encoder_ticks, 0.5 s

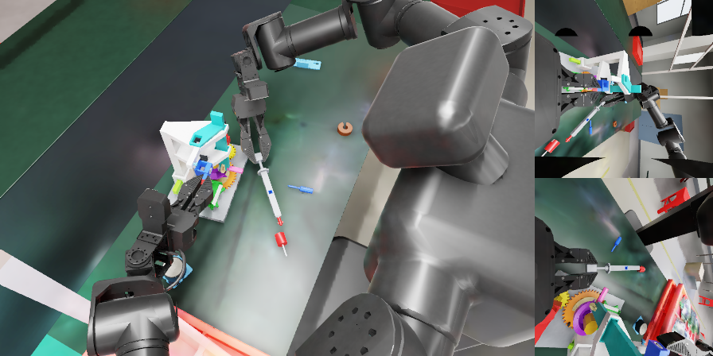R joints -70 -48 94 -68 -24 -31 82, 394 -173 60, -42 42 -81, 71 71 0, 20. L joints -45 62 -65 -111 52 7 -31, 422 20 185, 20 -91 -35, -98 -21 -1, 8. Camera 101 321 886, 25 -46 -85, -88 -47 0
1252,1507,3120,1275,1774,1699,2982,20,1532,2751,1307,789,2636,2128,1696,8

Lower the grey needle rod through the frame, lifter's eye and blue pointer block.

1252,1507,3120,1274,1774,1700,2982,0,1514,2708,1306,826,2629,2147,1691,0
